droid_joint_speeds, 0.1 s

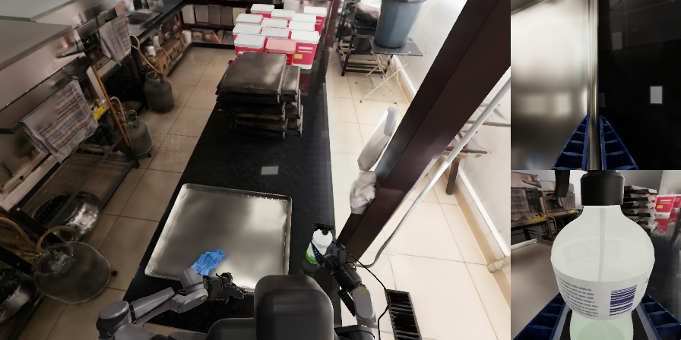R joints 8 -24 -13 -108 87 -32 22, 457 -267 187, 91 39 -14, 39 -92 -1, 67. L joints -31 65 -58 -117 -120 -37 -40, 309 116 35, 22 -53 -82, -93 15 -35, 12. Camera -61 57 1240, 67 -3 -74, -3 -100 2

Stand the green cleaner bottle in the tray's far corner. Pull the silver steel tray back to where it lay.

[-0.01, 0.00, 0.01, 0.00, 0.01, 0.01, 0.01, 0.73, 0.48, 0.49, -0.07, -0.46, -0.24, 0.33, 0.11, 1.00]
